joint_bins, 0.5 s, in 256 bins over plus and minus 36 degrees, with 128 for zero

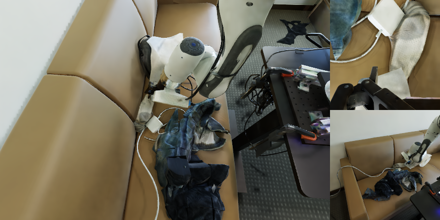R joints -7 65 -3 -103 -30 190 109, 640 -56 159, 35 -1 -94, 94 3 35, 89. Camera 568 312 789, 5 -44 -89, -100 -9 -1

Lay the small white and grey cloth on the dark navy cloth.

123 148 133 155 129 120 122 254
